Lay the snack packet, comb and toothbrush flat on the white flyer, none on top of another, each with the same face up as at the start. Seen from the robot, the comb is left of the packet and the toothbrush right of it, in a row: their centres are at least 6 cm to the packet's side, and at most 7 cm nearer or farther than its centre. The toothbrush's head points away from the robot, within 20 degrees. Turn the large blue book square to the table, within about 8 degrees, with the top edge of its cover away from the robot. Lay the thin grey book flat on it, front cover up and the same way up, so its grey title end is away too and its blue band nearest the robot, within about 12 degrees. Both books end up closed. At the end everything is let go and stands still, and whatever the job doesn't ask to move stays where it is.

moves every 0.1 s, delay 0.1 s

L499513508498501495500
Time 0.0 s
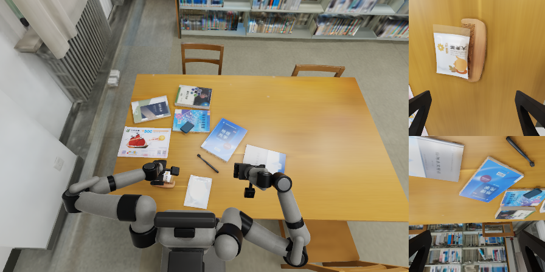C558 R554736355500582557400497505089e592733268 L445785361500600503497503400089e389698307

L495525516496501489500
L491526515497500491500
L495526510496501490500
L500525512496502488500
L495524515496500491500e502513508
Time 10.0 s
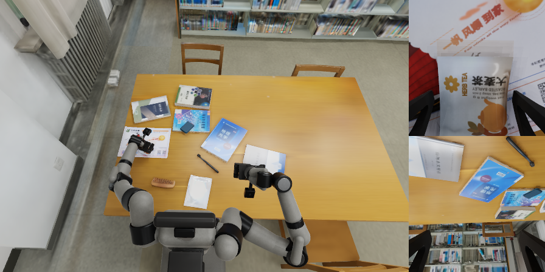C558 R554736355500582557400497505089e592733268 L412818425514594532592499461083e411734334

hold
hold
hold
L499489499
L499478499
L505475487500507499500
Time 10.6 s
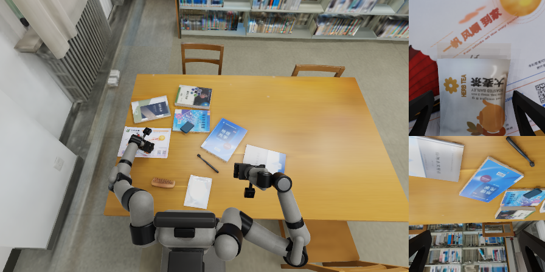C558 R554736355500582557400497505089e592733268 L412816425514594532592500461083e410734333

L509478477500514498500
L504489480499510498500
L503495475498510498500
L514491470499515497500
L512491478500511497500
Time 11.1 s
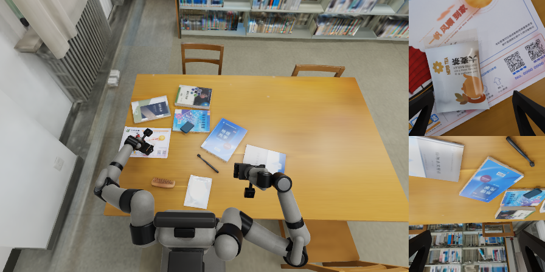C558 R554736355500582557400497505089e592733268 L416807417522593530583499444083e399728325

L506494479500511498500
L511496471499516497500
L516498465499519496500
L512499466500518497500
L512502465499518497500
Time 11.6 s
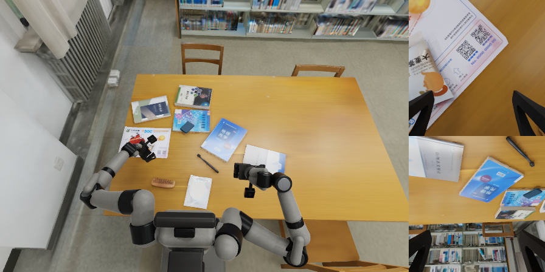C558 R554736355500582557400497505089e592733268 L424803405535590525564496423083e391721316

L514502465499518497500
L514501465499518497500
L514501465499519497500
L514502465499519497496
L515503465499518497500
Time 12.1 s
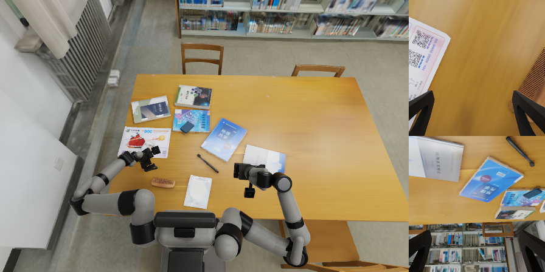C558 R554736355500582557400497505089e592733268 L431803389546588513535496407083e387715309

L515504464499518497500
L514505464499519497500
L513507467499517497500
L511508472499514498500
L510507475498512498500
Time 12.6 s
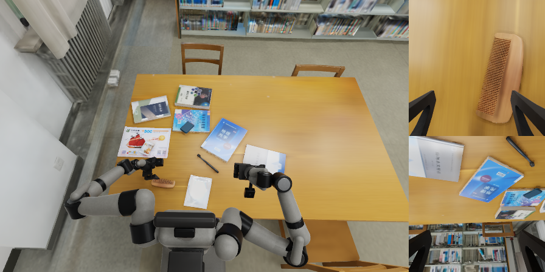C558 R554736355500582557400497505089e592733268 L439805374552585500505497400080e385712305

L506504484498507499500
L504503487499505499500
L504503486499506499500
L505504485498506499500
L504504487498506499500
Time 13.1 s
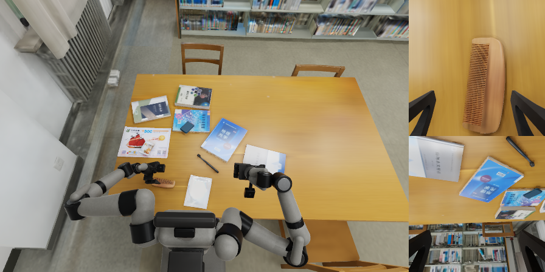C558 R554736355500582557400497505089e592733268 L442807368554584494493497400080e385712304

L504503488498505499500
L503502489498504500500
L503502490499504500500
L504502490499504500500
L503503489498504500500
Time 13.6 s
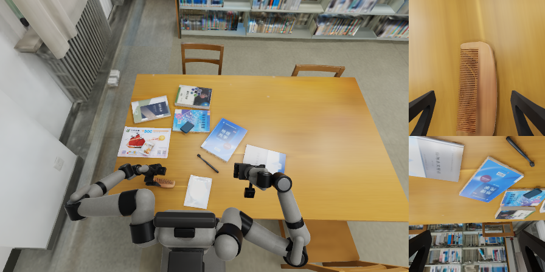C558 R554736355500582557400497505089e592733268 L443807365554584491486498401080e385713303

L502502491498503500500
L501501494
L500501495
L500501495
L500501495
L501501495
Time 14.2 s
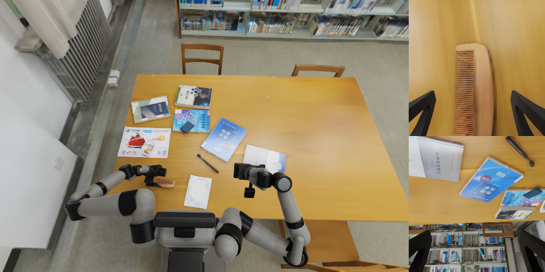C558 R554736355500582557400497505089e592733268 L444808364554584489484498401080e385713303

L501501496
L500500498
hold
hold
hold
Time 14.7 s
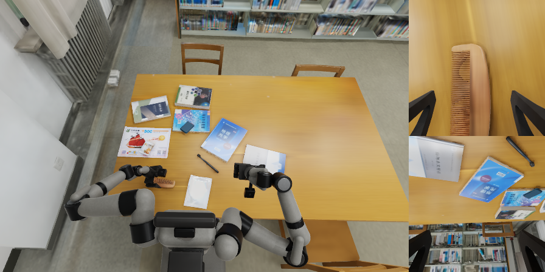C558 R554736355500582557400497505089e592733268 L444808363554583488483496402080e385714303

L500511503
L500523506
L501525505500500499500
L504519503
L502512504
L501508503
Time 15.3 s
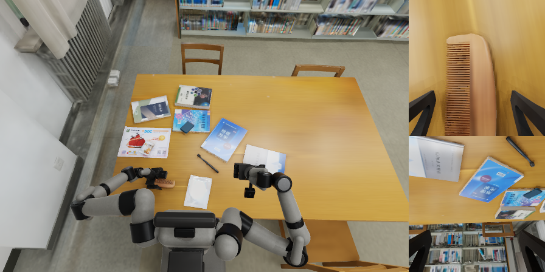C558 R554736355500582557400497505089e592733268 L444817363554583487482495402080e386720305

L501504504
L500503504
L500503503501499500495
L500503502501499500495
L499502501501500500490
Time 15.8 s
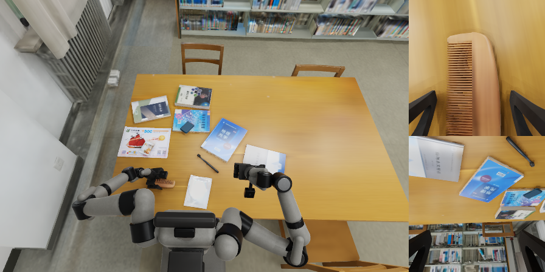C558 R554736355500582557400497505089e592733268 L444819364554583487482496402077e387722305

L499502502501499500490
L499502502501499500490
L499501501500499500490
L499501500500500500490
L499501500500500500490
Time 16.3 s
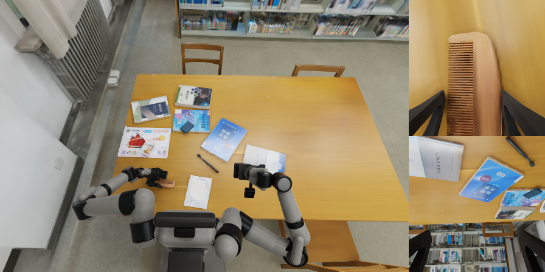C558 R554736355500582557400497505089e592733268 L444819364554583488482497402058e387722305

L499501500500500500490
L499501500500500500495
L499501500500500500495
L500497499499500500495
L499492498499500501505
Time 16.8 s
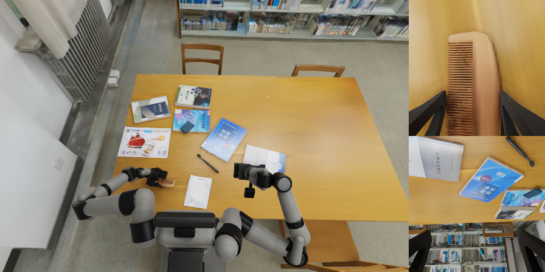C558 R554736355500582557400497505089e592733268 L444819364554583488482497402056e387722305

L500486499
L500480499
L501469503
L500462503
L499474503
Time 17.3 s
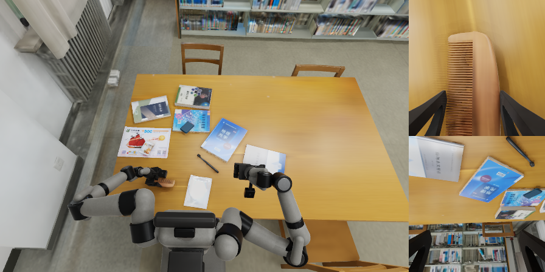C558 R554736355500582557400497505089e592733268 L444812363554583487483496402056e386717304

L499488502
L501496500
L502497500
L502497500
L502496500
L502497500
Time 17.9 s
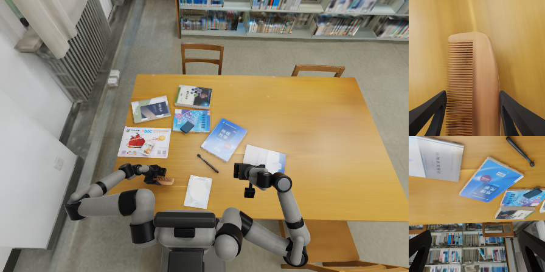C558 R554736355500582557400497505089e592733268 L443807364553584488482497402056e385713304

L501498500
L501498500
hold
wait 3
L490499511500493500500
L480499523501486500500
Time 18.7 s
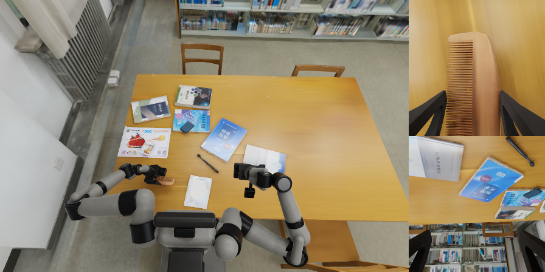C558 R554736355500582557400497505089e592733268 L444807364554583487483496402056e385713304

L478500523502487501500
L478499526503486501500
L478498529502483500500
L483499522502488501500
L484499520502489501500
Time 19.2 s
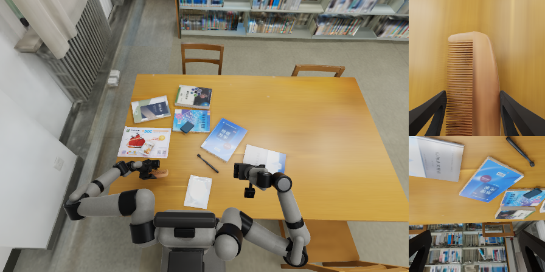C558 R554736355500582557400497505089e592733268 L433806374555584501507496400056e385712304

L481498526502485500500
L482499522502488501500
L482499522502488501500
L480498527502484500500
L482498523502488501500
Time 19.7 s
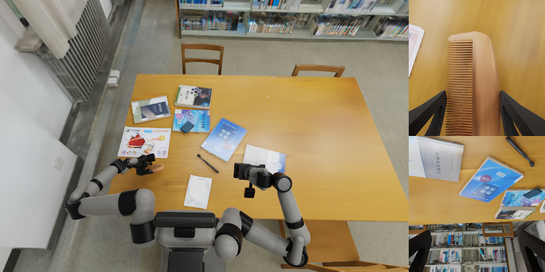C558 R554736355500582557400497505089e592733268 L426806384554583512528496404056e385713305

L482499521501488501500
L480499526501484500500
L482498522502488501500
L482497522502488501500
L479498527502484501500
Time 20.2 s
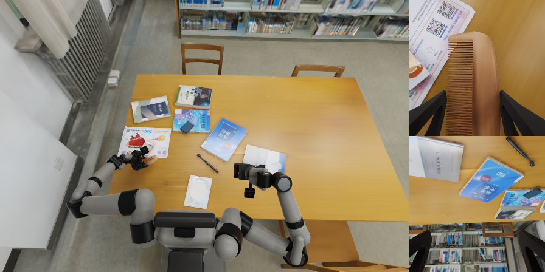C558 R554736355500582557400497505089e592733268 L417806393549584523548496413056e386715307

L482498522502488502500
L483497521502489501500
L479498526502484500500
L481498521502488501500
L483498520501489501500
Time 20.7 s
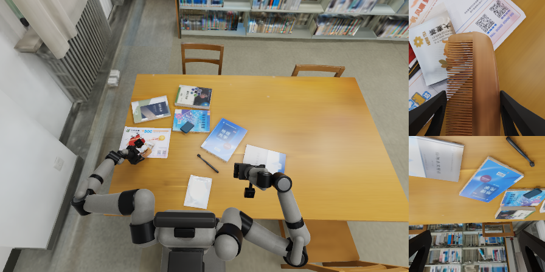C558 R554736355500582557400497505089e592733268 L407805404541584535567498426056e388718310

L479498526501484501500
L482497522502488501500
L484498521502488501500
L478501525501484501500
L484500519501488501500
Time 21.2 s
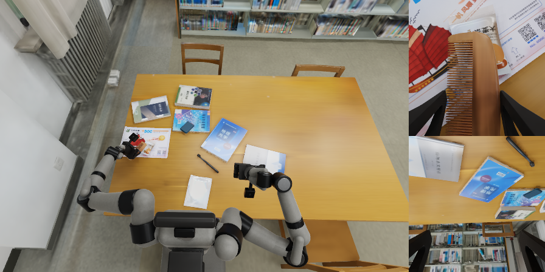C558 R554736355500582557400497505089e592733268 L398805413532584543582498443056e390722314

L486504518502490501500
L480511523501486501500
L482512519501488501500
L489511516501491501500
L490512516501491501500
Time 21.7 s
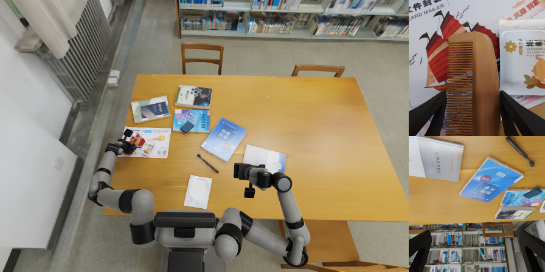C558 R554736355500582557400497505089e592733268 L390809422523584550592498460056e396728322

L488512514501491501500
L492511511501494501500
L494508510501495501500
L496504509501496501500
L500504507
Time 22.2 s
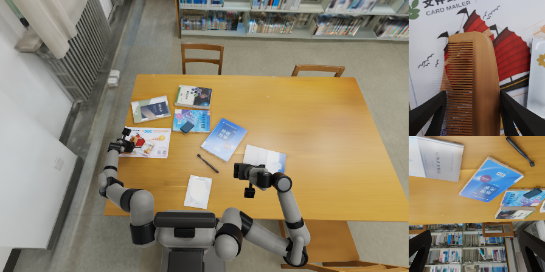C558 R554736355500582557400497505089e592733268 L385814427516584552596500472056e404733328

L500504504
L500506502
L499506501
L500504501
L501503501
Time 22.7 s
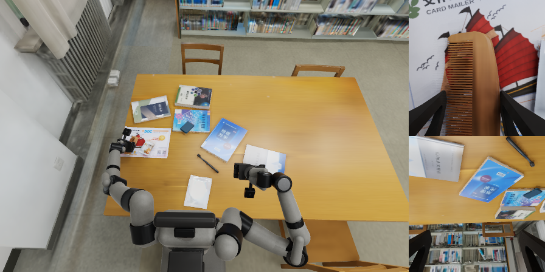C558 R554736355500582557400497505089e592733268 L385816428515584553596500473056e407734331

L500505500
L499504500500500500516
L500503500500500500516
L500502500500500500511
hold
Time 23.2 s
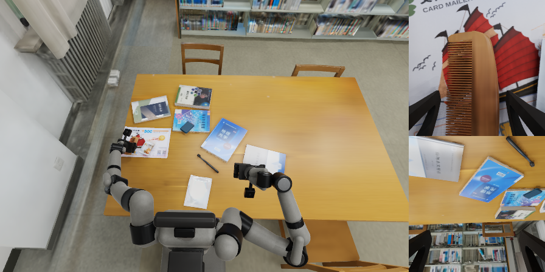C558 R554736355500582557400497505089e592733268 L385818428515584552596500472070e407734331

hold
hold
hold
hold
hold
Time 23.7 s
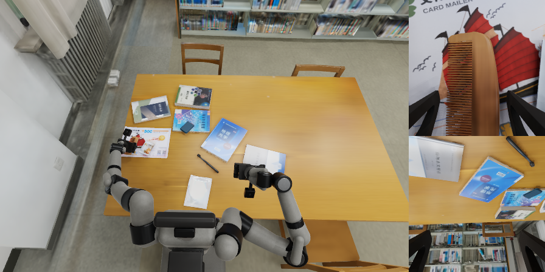C558 R554736355500582557400497505089e592733268 L385818428515584553596500472071e407734331

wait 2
L500488500
L500476500
L513470496499506505500
L525472489498513510500
L531480488498515509500
L527486488498513508500
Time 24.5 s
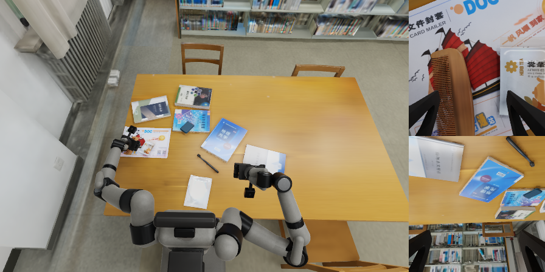C558 R554736355500582557400497505089e592733268 L396807427518585550591505459071e400729325

L518491490498509508500
L520494491498510507500
L528496491498512507500
L524499491498510506500
L524499492498510506495
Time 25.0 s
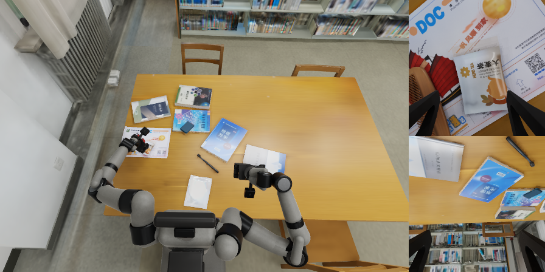C558 R554736355500582557400497505089e592733268 L411803422519588543579513440071e397724323

L527500491498512507495
L529499492498511506500
L530499492498511506500
L533499491498513507500
L529499492498511505500
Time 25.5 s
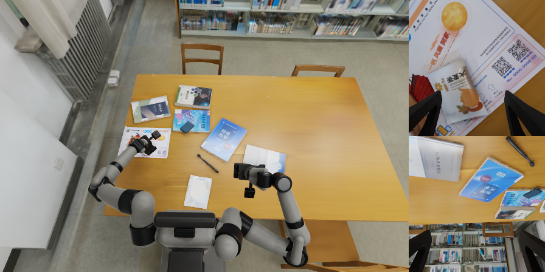C558 R554736355500582557400497505089e592733268 L424803418516591537564520425067e398722324

L529499492498511505495
L531499491498513507495
L528500491498511505500
L531498493498511505500
L530499492498513507500
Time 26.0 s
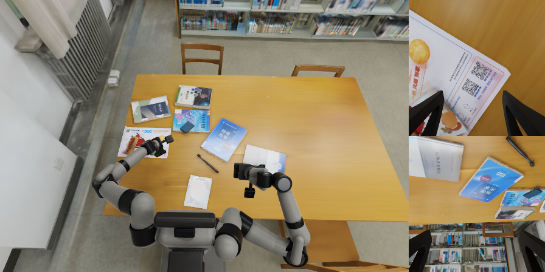C558 R554736355500582557400497505089e592733268 L439803414514594532544522413062e402720328

L528499492498511505500
L532498492498511505495
L531499491498513507495
L529499492498511505500
L530498493498511506500
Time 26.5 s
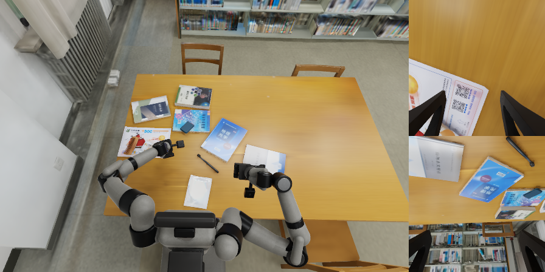C558 R554736355500582557400497505089e592733268 L453804410510596526522523405057e407718332

L531499492498513508500
L527500493498511505500
L526499493499510505495
L527499493499512507495
L527500492498511506500
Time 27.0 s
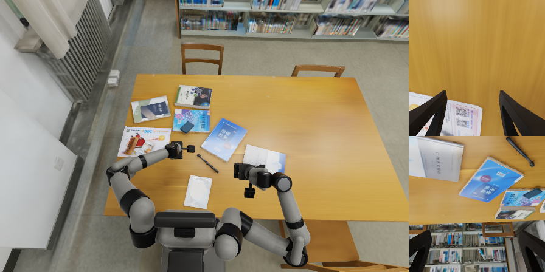C558 R554736355500582557400497505089e592733268 L467803406504598521500521402054e415716337

L531498493498511505500
L530499493498513506500
L526500492499511506500
L531499492499512505495
L532499492498513507495
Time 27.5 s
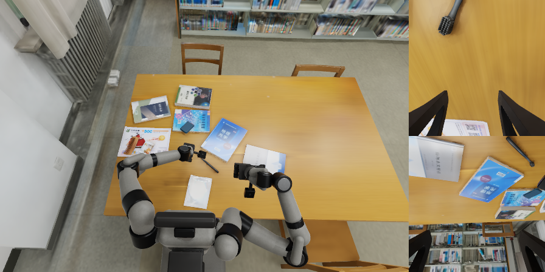C558 R554736355500582557400497505089e592733268 L482803402499598518478517404052e425715342

L527499493498511506500
L531499492499512505500
L531502491498514506500
L526503491498511506500
L529502492499511505500
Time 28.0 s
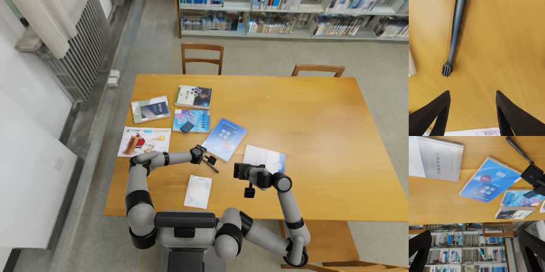C558 R554736355500582557400497505089e592733268 L496804398492598516456511411048e437713346

L528505493499512506500
L527506492498512506500
L517503494499506503500
L512504495499504502500
L510506496499505503500
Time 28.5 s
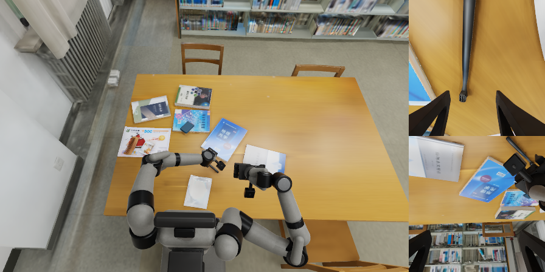C558 R554736355500582557400497505089e592733268 L508805395487598516442505419048e448714347

L511507495499506503500
L513506492499505502500
L509506493498504502500
L506506495498503502500
L504505496
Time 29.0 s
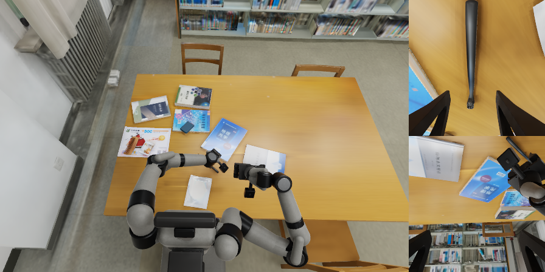C558 R554736355500582557400497505089e592733268 L513806394484597516435502424048e453714347

L504505495499502501500
L504505495499503502500
L504505496499503502500
L504504496
L501504496
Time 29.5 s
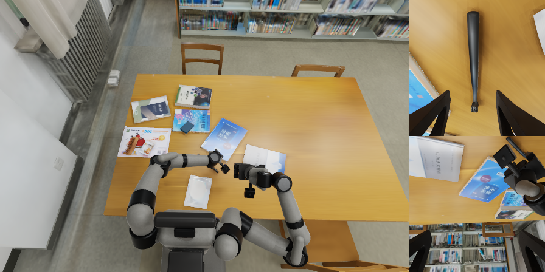C558 R554736355500582557400497505089e592733268 L516807393483597516432501426048e456715347

L499504497
L498503497
L498503498
L498503498
L499502498
L499501499
hold
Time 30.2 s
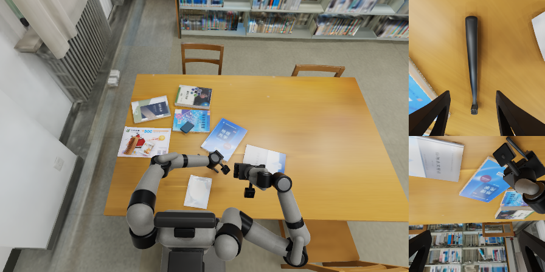C558 R554736355500582557400497505089e592733268 L516808393483597516432500427048e457716347

hold
L502513500
L504525500501499500500
L504526498
L506519498
L505511501
L503508502
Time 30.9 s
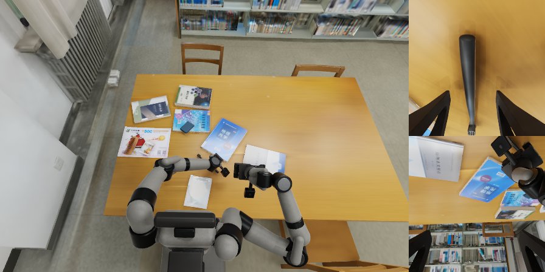C558 R554736355500582557400497505089e592733268 L516818392481597515433499425048e460722346

L504505502
L504503502
L504501502501501499495
L503501501500500499495
L502501500500500499490
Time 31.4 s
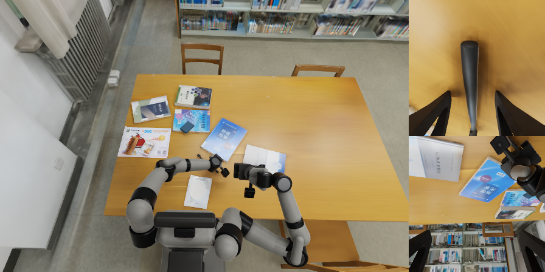C558 R554736355500582557400497505089e592733268 L516819393481597516433499426045e461723345

L502501500500500499490
L502501500500500499490
L501501500500500499490
L501500501500500499490
L502499500500500499490
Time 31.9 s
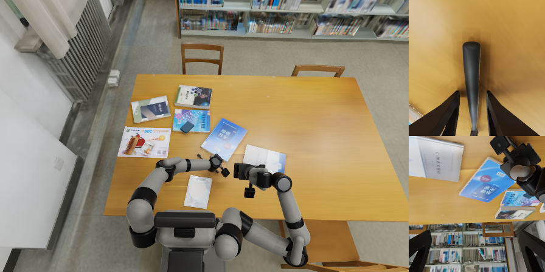C558 R554736355500582557400497505089e592733268 L517819393482597516433499426026e461723345

L501498501501500499490
L501499501501500499490
L501499502501500499492
L500499502500500500494
L500499502500500500494
